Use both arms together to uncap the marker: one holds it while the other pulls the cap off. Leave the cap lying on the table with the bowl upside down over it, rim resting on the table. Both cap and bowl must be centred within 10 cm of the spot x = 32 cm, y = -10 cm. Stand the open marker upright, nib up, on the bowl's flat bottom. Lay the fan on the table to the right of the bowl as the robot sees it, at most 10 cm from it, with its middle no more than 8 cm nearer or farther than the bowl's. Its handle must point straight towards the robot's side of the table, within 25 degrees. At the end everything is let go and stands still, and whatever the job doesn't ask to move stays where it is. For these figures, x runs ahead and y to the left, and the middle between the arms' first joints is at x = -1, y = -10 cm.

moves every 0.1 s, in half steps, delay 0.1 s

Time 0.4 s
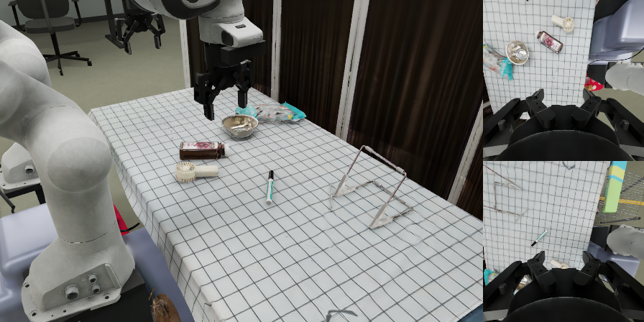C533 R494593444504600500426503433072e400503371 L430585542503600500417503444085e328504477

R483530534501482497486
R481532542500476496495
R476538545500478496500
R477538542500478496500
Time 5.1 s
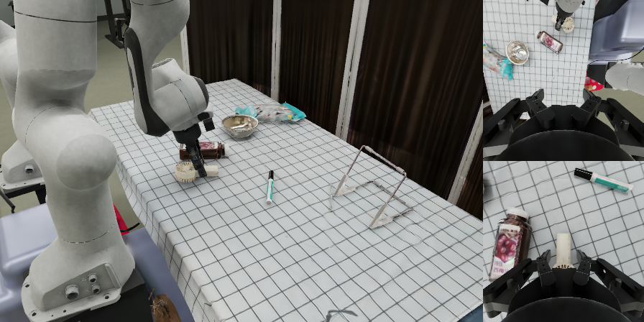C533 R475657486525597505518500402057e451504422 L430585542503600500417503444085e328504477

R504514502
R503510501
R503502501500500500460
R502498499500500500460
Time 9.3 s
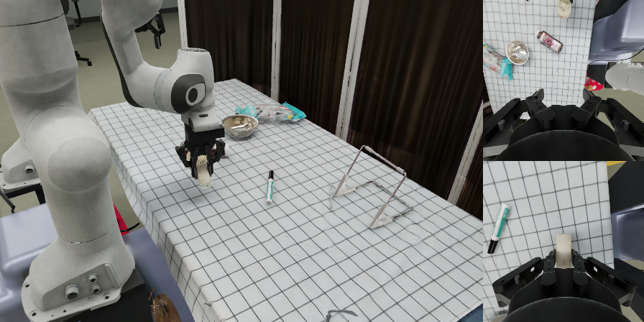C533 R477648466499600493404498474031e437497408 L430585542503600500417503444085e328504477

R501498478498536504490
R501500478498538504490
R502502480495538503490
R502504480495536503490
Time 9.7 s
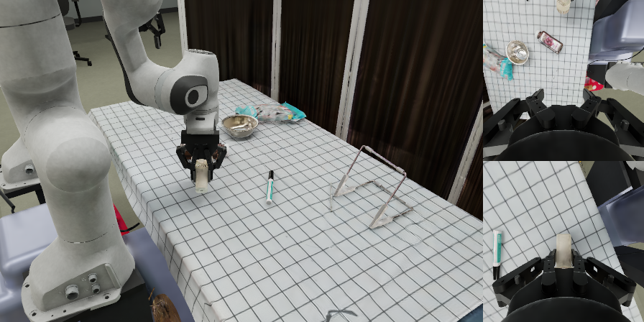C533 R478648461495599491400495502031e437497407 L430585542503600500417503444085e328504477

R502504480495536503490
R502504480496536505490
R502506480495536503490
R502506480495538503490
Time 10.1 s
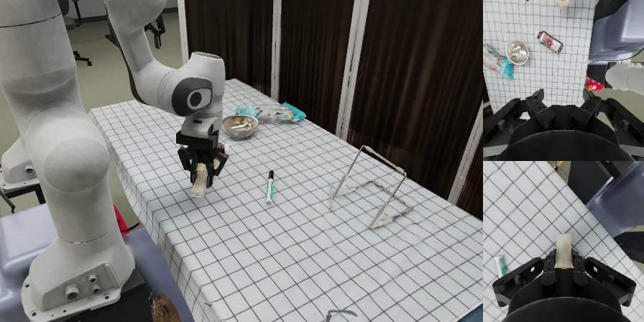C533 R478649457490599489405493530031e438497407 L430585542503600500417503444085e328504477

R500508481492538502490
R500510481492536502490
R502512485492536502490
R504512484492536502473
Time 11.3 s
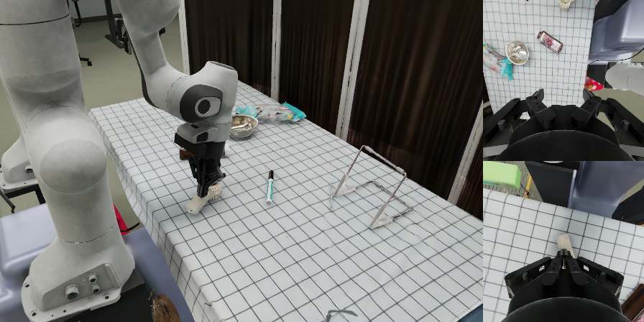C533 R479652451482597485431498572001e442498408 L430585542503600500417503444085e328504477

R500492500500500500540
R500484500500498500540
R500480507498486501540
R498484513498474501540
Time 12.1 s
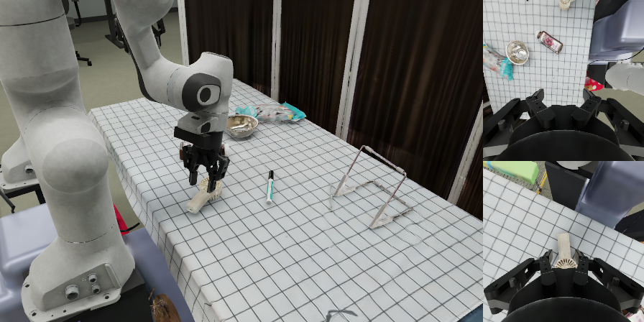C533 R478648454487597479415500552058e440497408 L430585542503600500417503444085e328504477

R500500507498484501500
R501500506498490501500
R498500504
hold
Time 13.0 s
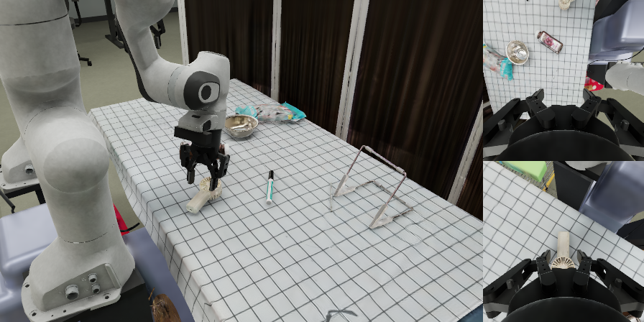C533 R478651454487596477412499548058e441498409 L430585542503600500417503444085e328504477

R501520495
R501516497502502499500
R499522494
R499520494
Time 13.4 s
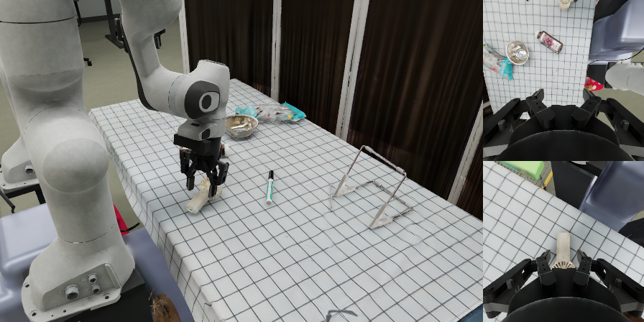C533 R477655453486597478413499549058e445499411 L430585542503600500417503444085e328504477

R500514496499502498500
R501510497
R501514497
R501514497
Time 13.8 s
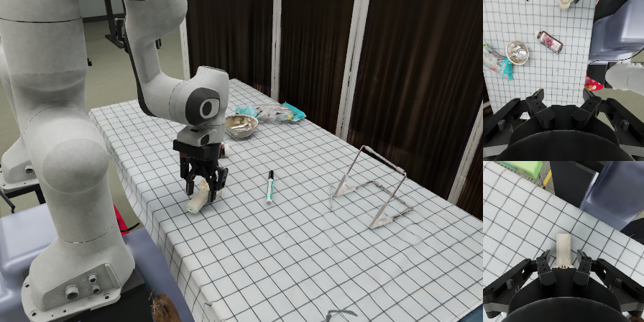C533 R477657452487597478413500549058e448500413 L430585542503600500417503444085e328504477

R499512498
R500504500500500500460
R500500500500500500460
R500500500500500500460
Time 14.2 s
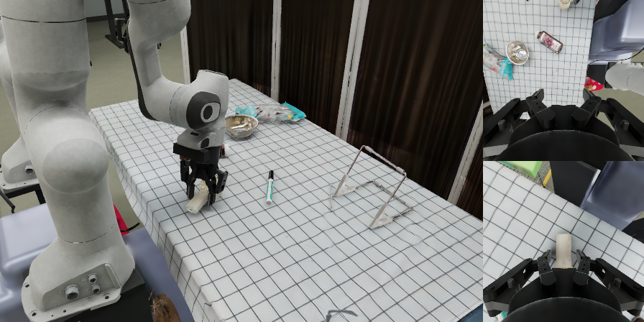C533 R477659452487597478413499549045e449501414 L430585542503600500417503444085e328504477

R500500500500500500460
R500500500500500500464
R500500500500500500469
R500500500500500500469
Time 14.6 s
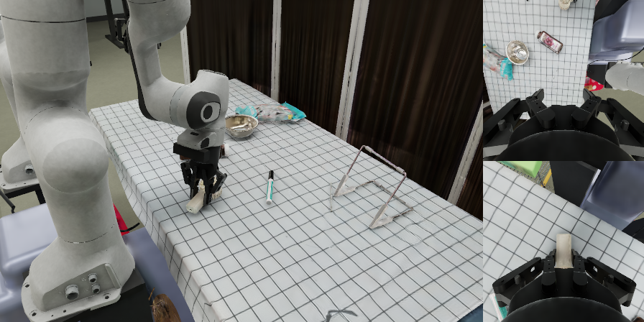C533 R477659452487597478413499549031e449500414 L430585542503600500417503444085e328504477

R500500500500500500469
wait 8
R500492500
R502484499500502500490
R502480496500512500490
R500484496500520500490
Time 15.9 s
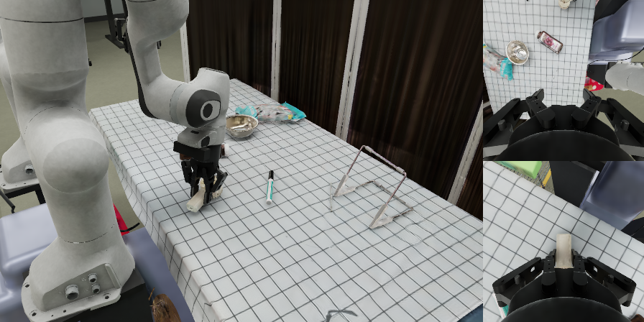C533 R477656452486597478415500553031e448500413 L430585542503600500417503444085e328504477

R501494495500528500490
R505498492500532500490
R506500491500532500490
R505500492500532500490
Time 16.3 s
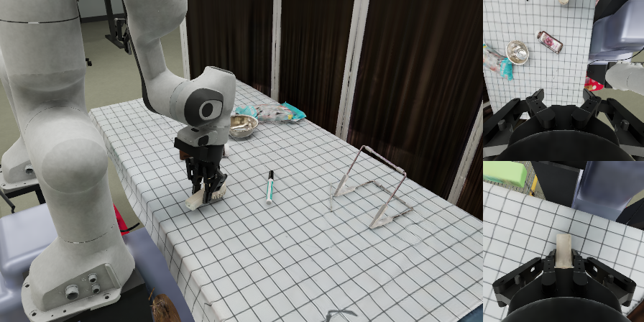C533 R478656450481596482430500571031e447499411 L430585542503600500417503444085e328504477

R502504496502526499490
R501510497502518499490
R501510497500510500490
R500512500
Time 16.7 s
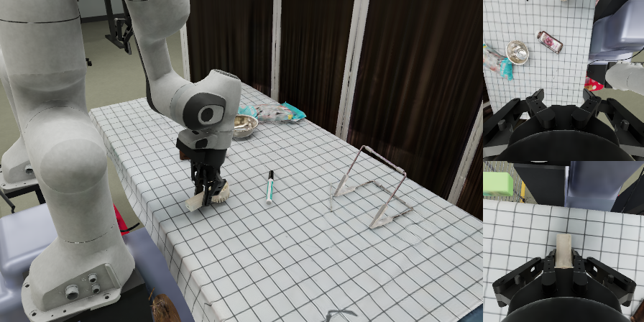C533 R478657449479596485441500581031e448500411 L430585542503600500417503444085e328504477

R504512502
R501508502500500500519
R503504501500500500519
R503500501499500498519
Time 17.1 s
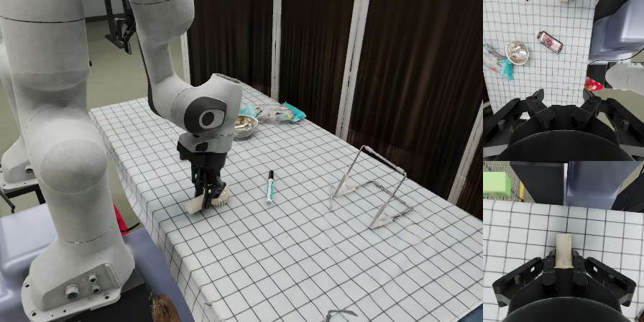C533 R478659450478596485441499581038e450500412 L430585542503600500417503444085e328504477

R502500499499500498512
hold
hold
hold
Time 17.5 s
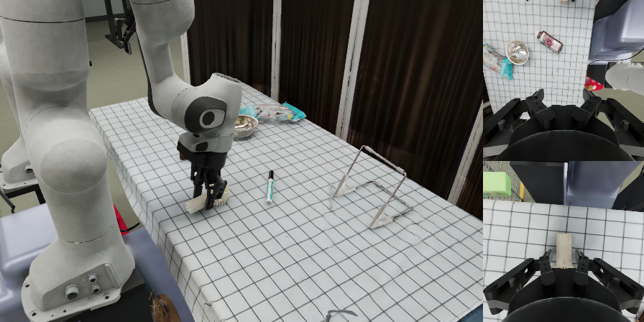C533 R478659450479596485441500581050e450500412 L430585542503600500417503444085e328504477

hold
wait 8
R501488502
R504478502
R511454510503496501500
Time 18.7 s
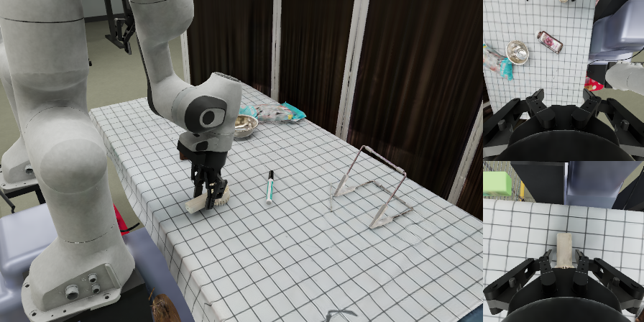C533 R479657450480597485441500581050e447499411 L430585542503600500417503444085e328504477

R517438516504492502500
R534430526507484500490
R546432533509476499490
R551452537509476499493
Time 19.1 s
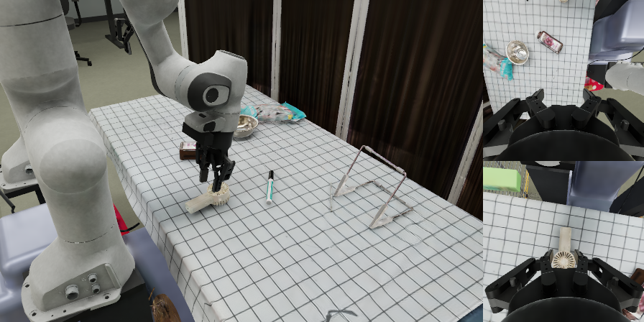C533 R486643455483598487432497573040e440497406 L430585542503600500417503444085e328504477

R550468535509476499500
R548478532508478498500
R550482533506478499500
R553482538506476499500
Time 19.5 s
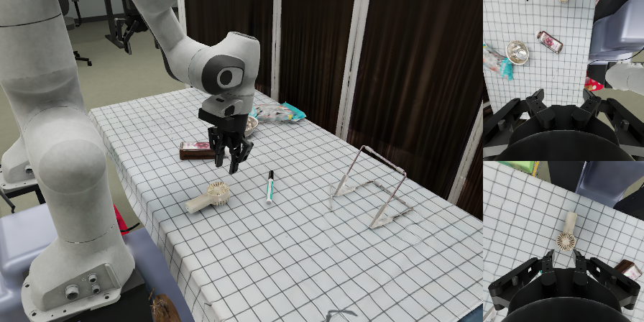C533 R497637462487599491420495560040e441497406 L430585542503600500417503444085e328504477

R553486538506478499500
R554492535507478496500
R555494537507476496500
R554496540507476496500
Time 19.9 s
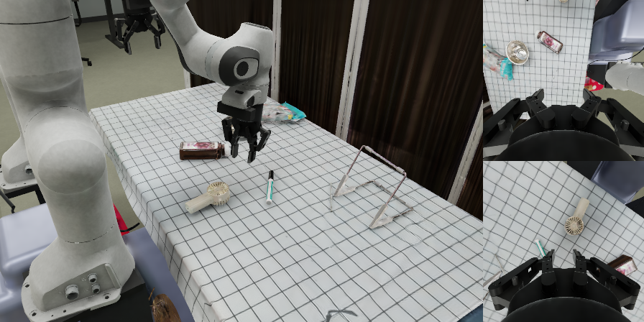C533 R508634470492599494411495545040e447499409 L430585542503600500417503444085e328504477

R554506540505476497500
R556514538505476497500
R552518536505478497500
R540522527505482497500
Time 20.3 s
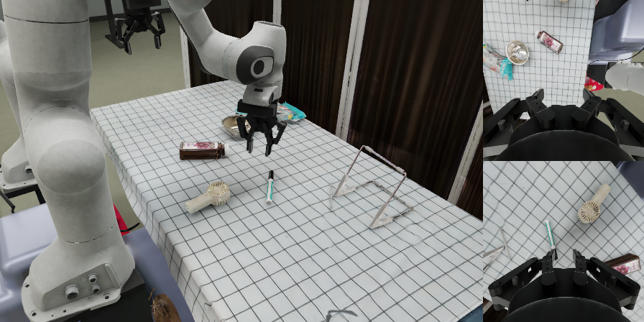C533 R520636478495600497404496528040e454502413 L430585542503600500417503444085e328504477

R526524519503484498500
R518524515503486498500
R520520514503490498500
R515516510502492499500
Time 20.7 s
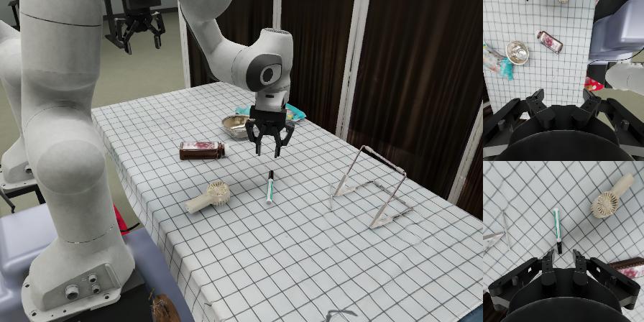C533 R525640481498600499402498519040e460505416 L430585542503600500417503444085e328504477

R509512506500494500500
R507510508502496499500
R506512506501494497500
R505516504501494497500
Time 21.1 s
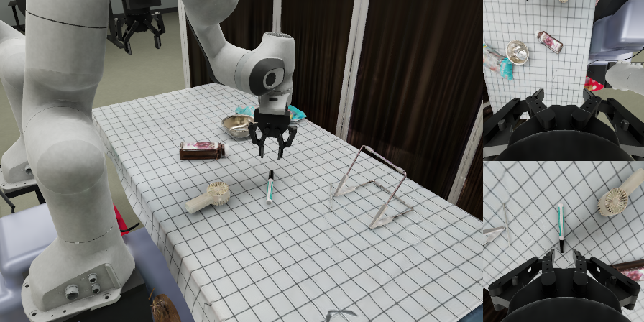C533 R526642482499600500401499514040e462507417 L430585542503600500417503444085e328504477

R505518504502494499500
R505512504
R501506502
hold
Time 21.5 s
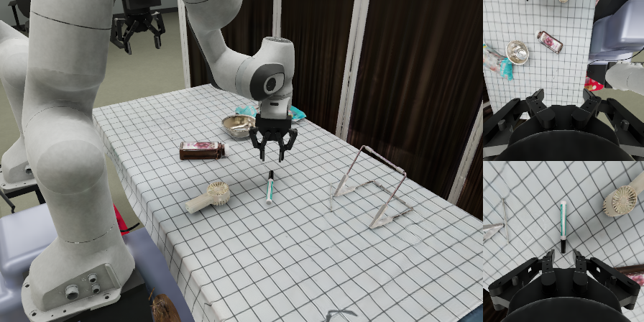C533 R527645482500600500401500512040e464508418 L430585542503600500417503444085e328504477

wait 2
R501512502500496500500
R501524502500494500500
R503540501500492500500
R504542502500492500500
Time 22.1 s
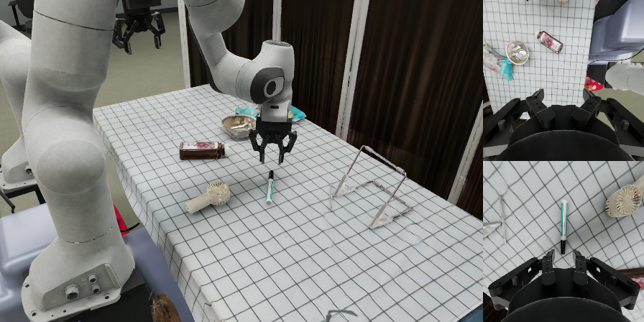C533 R527649483499600500400499508040e466509419 L430585542503600500417503444085e328504477

R504536502
R504522502500496500500
R503518501
R503516501
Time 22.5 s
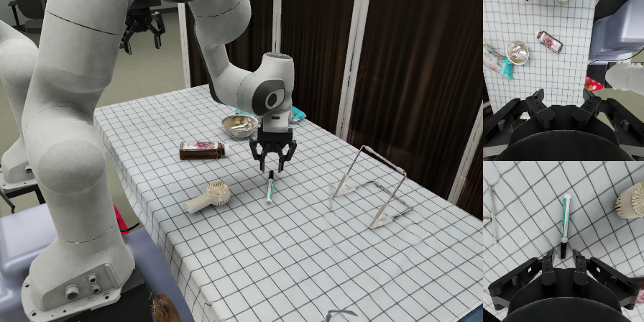C533 R527655483499600500400499505040e470512421 L430585542503600500417503444085e328504477

R502518499
R502516499
R501514502
R501514502
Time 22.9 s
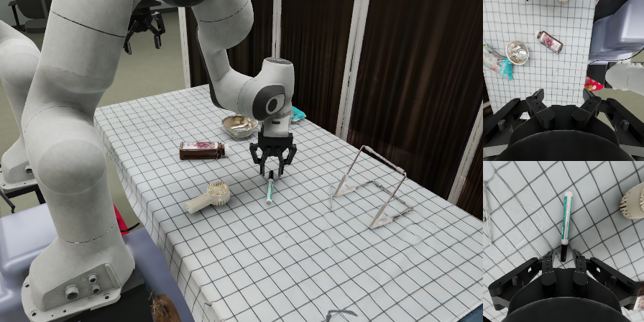C533 R527658483499600500400499505040e471514422 L430585542503600500417503444085e328504477

R501514502
R502508499499500498460
R503504501499500498460
R501500502500500500463
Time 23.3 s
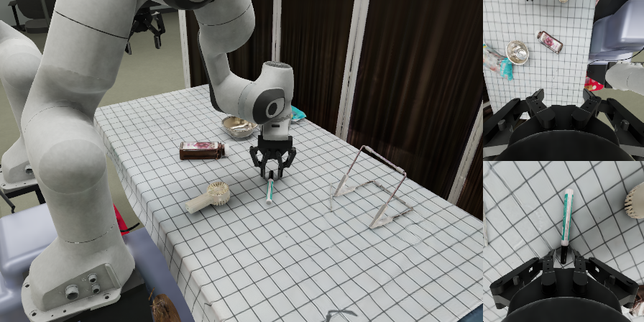C533 R527660483500600500400500505027e472515423 L430585542503600500417503444085e328504477

R500500500500500500473
R500500500500500500482
R500500500500500500485
R500500500500500500485
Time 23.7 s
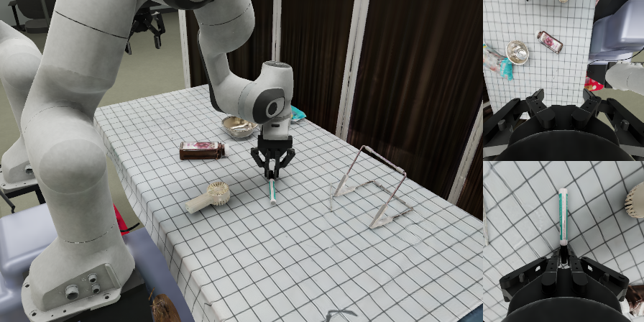C533 R527660483500600500400500505015e472515423 L430585542503600500417503444085e328504477

R500500500500500500485
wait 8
R500488500 L505504492497494499460
R500476500 L511508484496490498460
R497452499504506502490 L524516469492480498460
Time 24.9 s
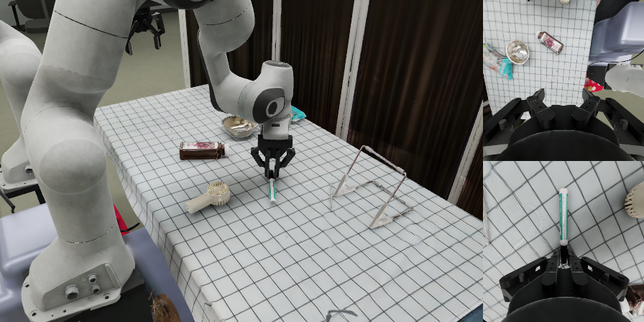C533 R528658483500600500400500505015e470513422 L430586540504600498419502441073e328503477

R493436500508512505490 L533524459488472496467
R487432501515518505490 L540528450486468497477
R480436503519524507490 L539528448486466497486
R466446506522528510490 L539528448485466498500
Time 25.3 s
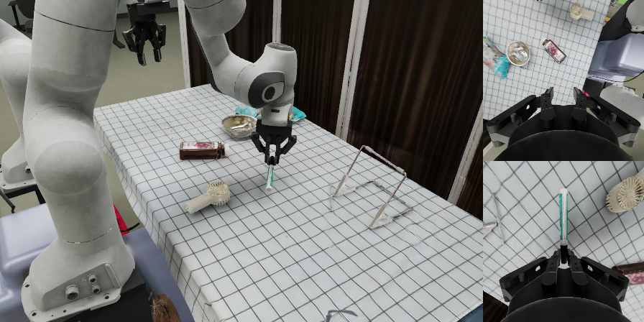C533 R526645484497599510402495519015e463507416 L438591530508599490436497424040e331502478

R461450509522530510490 L540528450482466497500
R451458511522528510490 L540530450483468499500
R444464513521528511490 L539530448484468500500
R443470514522528513490 L539530448484466500500
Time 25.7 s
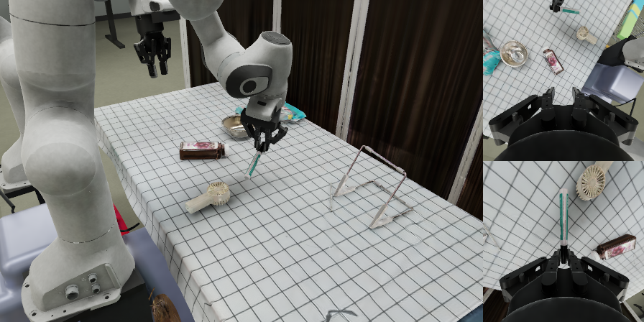C533 R516635486493596526409483539015e454502411 L445597519512597480457487411040e336500480

R441474515523528514490 L540530450482466501500
R438478514521526515490 L538530451482468501500
R438480514521526515490 L539532448482468501500
R438478517520526518490 L538532451481468504500
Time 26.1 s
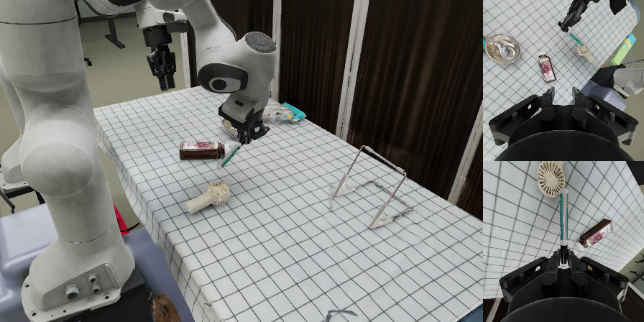C533 R504631489490590543422466553015e444498409 L453603509517594470481474405040e342498483

R438478517520526518490 L537534449480468505500
R443476514518524517490 L539532453480468505500
R446476512518522517490 L538534451481470504500
R463480508513514513490 L535534453481472507500
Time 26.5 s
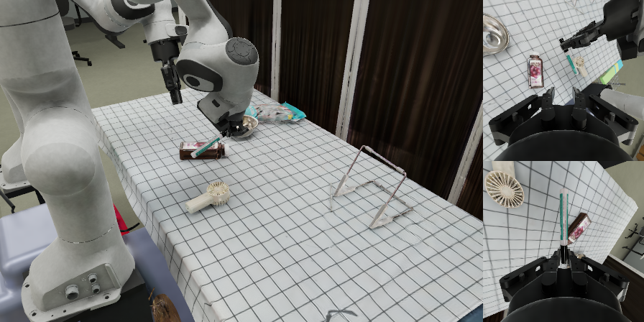C533 R492626492487582556439449561015e435496407 L460610498521590461505459409040e350496487

R479488504507508508490 L533532461484474508500
R490494503503504505490 L525524476489482505500
R492498502 L518520480490486503500
L512518481490486503500
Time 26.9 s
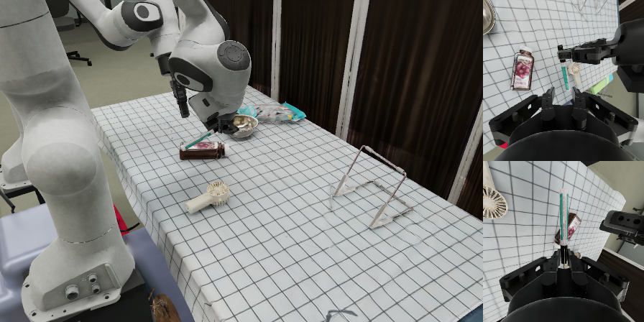C533 R489624493486579560444444561015e432496405 L465616492523586455520451415040e358495490

L512520486492488502500
L512516488494492501500
L508512490495494503500
L509508495497494502500
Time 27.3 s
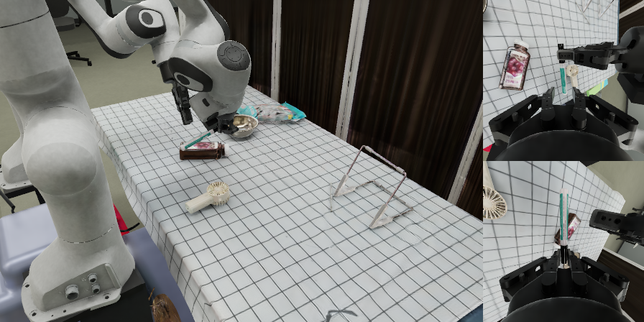C533 R489624493486579560444444561015e431496405 L467619489525584453527447420040e362495492

L506510494497494502500
L505512492496494500500
L506514491497494502500
L507510496
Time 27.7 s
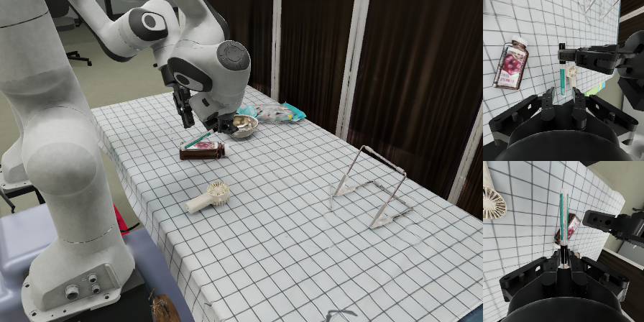C533 R489624493486579560443444561015e431496405 L468621488526583451531445423040e364495493

L503504498
hold
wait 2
L503512493
L506524487
